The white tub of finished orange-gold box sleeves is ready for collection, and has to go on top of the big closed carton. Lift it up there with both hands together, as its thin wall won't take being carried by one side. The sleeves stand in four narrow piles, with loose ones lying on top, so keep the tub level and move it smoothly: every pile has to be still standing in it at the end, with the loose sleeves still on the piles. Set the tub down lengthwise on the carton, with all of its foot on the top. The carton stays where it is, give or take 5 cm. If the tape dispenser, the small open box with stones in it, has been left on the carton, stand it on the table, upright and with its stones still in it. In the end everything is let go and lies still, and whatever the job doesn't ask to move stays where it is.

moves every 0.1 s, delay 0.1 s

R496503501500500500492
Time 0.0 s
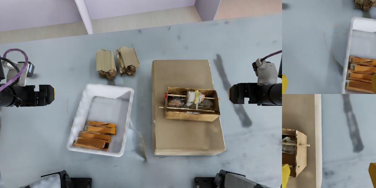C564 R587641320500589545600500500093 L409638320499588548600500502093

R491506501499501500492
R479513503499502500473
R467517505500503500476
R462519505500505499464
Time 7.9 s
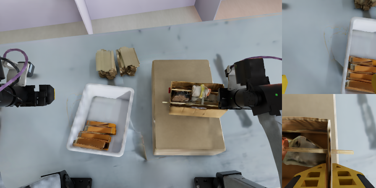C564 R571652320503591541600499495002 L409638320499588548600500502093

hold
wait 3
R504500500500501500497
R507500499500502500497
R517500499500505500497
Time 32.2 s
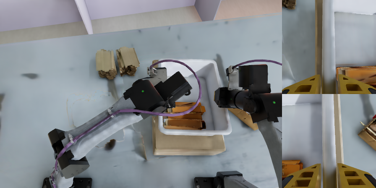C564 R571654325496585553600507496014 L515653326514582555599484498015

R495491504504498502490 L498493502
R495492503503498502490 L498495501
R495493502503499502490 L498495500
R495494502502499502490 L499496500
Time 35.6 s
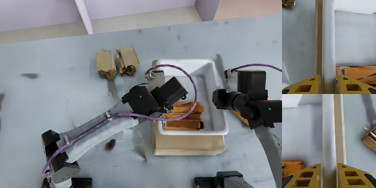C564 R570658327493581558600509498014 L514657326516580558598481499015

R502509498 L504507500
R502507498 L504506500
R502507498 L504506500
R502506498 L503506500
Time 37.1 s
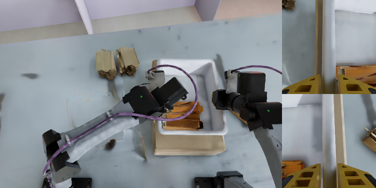C564 R570659327493580559599510498020 L514658327516579559598481499021

R502501497498499498529 L497502498499501502530
R502501497498498498500 L491506495498501506500
R502501497498498497500 L488508494497502508500
R502500498499498497500 L488508493497502508500
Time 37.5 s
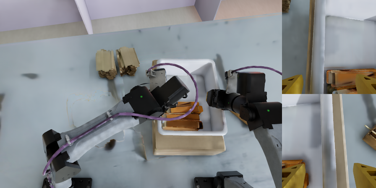C564 R570659326493581558599511496054 L517656328520577561597475500056

R502498499500498498500 L487508494497502508500
R502497501501498498500 L488508494497502508500
R502497501 L489507494497502508500
R501497501 L492504495498502506500
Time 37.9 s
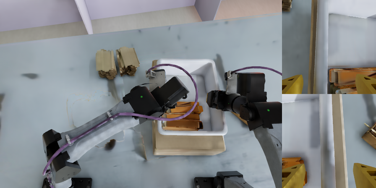C564 R570660326493582557599510497054 L516657328519578560597477500056

R500497501 L495502497499501504500
R500497501 L497500499
R500497501
R500497501 L500498501
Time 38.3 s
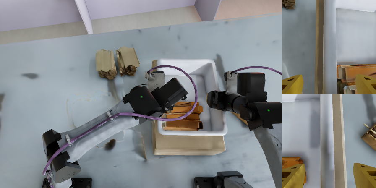C564 R570660326493582557600509498054 L514658326515580558598483499056

R500497502 L501498501
R500497501 L501498501
R500497501 L501498501
R500497501 L501498501
R500497501 L501498501
R500498501 L501498502
R500498501 L501498502
L501498501
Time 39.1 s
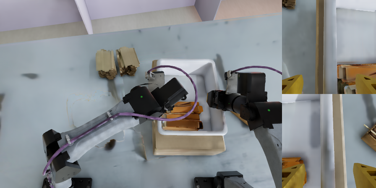C564 R570659326493582557600509498054 L514658326515580558599483499056

L501498501
L501498501
L501498502
L501498501
L501498501
L501498501
L501498501
L501498501
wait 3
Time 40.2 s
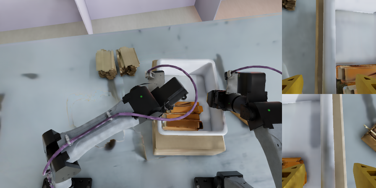C564 R570659326493582558600509498054 L514658327515580558598482499056

hold
R501495500 L500497500
R501491500 L499492500
R501479499 L497480500
R502473497 L494472498
R502466486496500500500 L491464488498500503500
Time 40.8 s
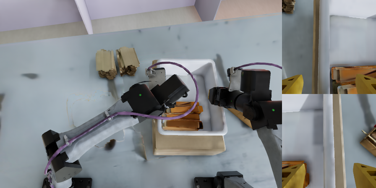C564 R571652327493578562600510498054 L515652328518578560598479498056

R503466476493500500500 L487461477497500504500
R502474466491499500508 L483470469496500506508
R501482463490499500508 L483479463495500508508
R500497467488498500506 L483494468494500510506
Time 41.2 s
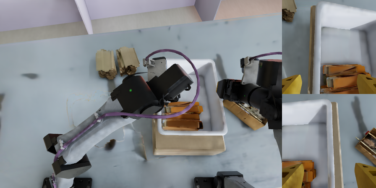C564 R572635324494575566599510497060 L515635324522575562596474497062

R499503472489498500500 L485503477494499510500
R499507480491498500500 L484513486494499511500
R498509486492498500500 L487512491495499509500
R498509489494498500500 L492509494496499507500
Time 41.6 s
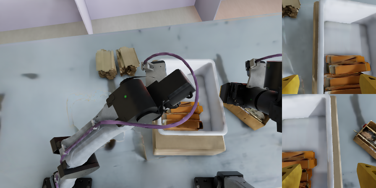C564 R572633318494578562599510497063 L513632318520577561597477498065

R498507492495498500500 L495507495497500505500
R498507493496498500500 L496507496497500505500
R498507493496498500500 L496506496497500504500
R498506495497498500500 L497506496498500504500
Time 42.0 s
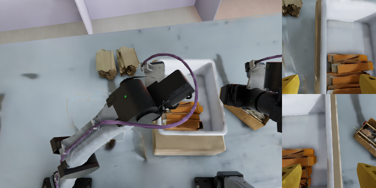C564 R572633317494580560599510496063 L512632318518578560598478498065

R499505496497498500500 L497506496498500504500
R499504497 L497506496498500504500
R500503498 L496506497498500504500
L495506498498499504500
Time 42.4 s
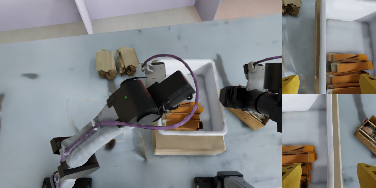C564 R572634316493581558600510498063 L512632317519578560598478498065

L495506498498499504500
L495505498498500504500
L495503498498500504500
L495503498498500504500
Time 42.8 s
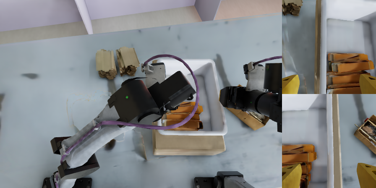C564 R572634316493581558600510498063 L512633317518578560598479498065

L495503498498500504500
L495503498498500504500
L496503498498500503500
L495503498498500503500
